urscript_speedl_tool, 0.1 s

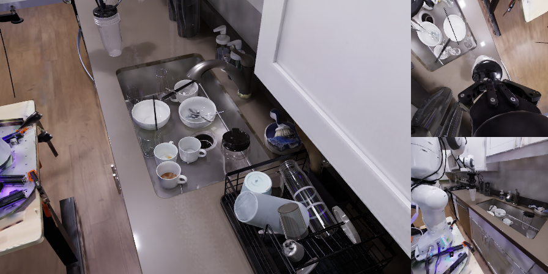R -410 561 1284, -2 100 3, -100 -3 8, 3. Camera 805, 0 72 70, 100 0 0

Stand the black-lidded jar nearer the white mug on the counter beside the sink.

speedl(in_tool([-0.094, 0.067, 0.002, 0.00, -0.03, -0.08]), a=5)
rq_move(255)
